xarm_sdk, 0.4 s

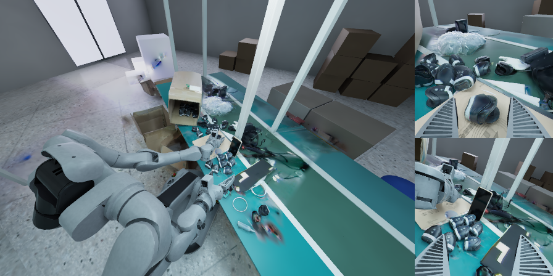R 356 -255 186, 92 1 -40, 14 -94 31, 119. L 719 -56 60, 88 15 -45, 17 -99 0, 90. Camera -2 -358 871, 59 33 -73, 50 -87 1
right.set_servo_cartesian([355.9, -255.3, 185.5, 142.3, -60.0, 42.1])
right.set_gripper_position(841)
left.set_servo_cartesian([719.1, -55.8, 59.8, 179.7, -63.4, 10.0])
left.set_gripper_position(640)

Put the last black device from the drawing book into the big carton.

left.set_servo_cartesian([715.9, -46.5, 58.0, 182.9, -63.4, -10.9])
left.set_gripper_position(655)
